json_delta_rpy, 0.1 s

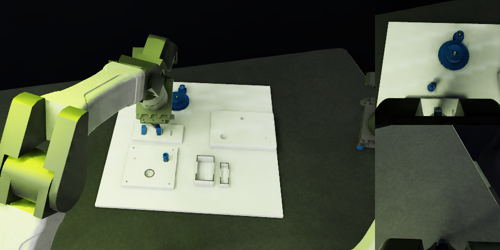R 341 -477 30, 66 -23 -72, -32 -95 0, 13. L 465 -30 42, 52 -15 -84, -25 -97 2, 10. Camera -131 12 717, 65 -12 -75, -19 -98 0

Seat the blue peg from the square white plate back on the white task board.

{"right": {"grip": 0.00}, "left": {"position": {"x": 0.7, "y": 0.0, "z": -0.3}, "rotation": {"roll": -0.2, "pitch": -0.7, "yaw": 0.1}, "grip": 0.00}}
